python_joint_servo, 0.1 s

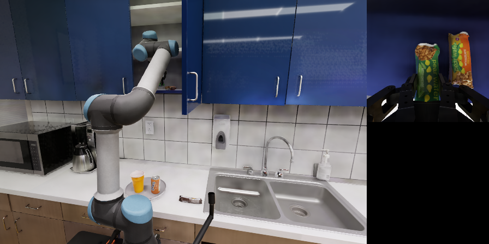R joints -187 -85 43 -79 -85 -9, 550 93 693, 52 4 -85, 7 -100 0, 33. Camera -582 -308 681, 96 20 -20, 21 -98 0
arm.servo_j([-3.257, -1.491, 0.746, -1.372, -1.475, -0.162])
arm.gripper.move(0.033)

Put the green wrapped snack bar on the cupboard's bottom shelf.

arm.servo_j([-3.238, -1.401, 0.682, -1.402, -1.486, -0.145])
arm.gripper.move(0.000)
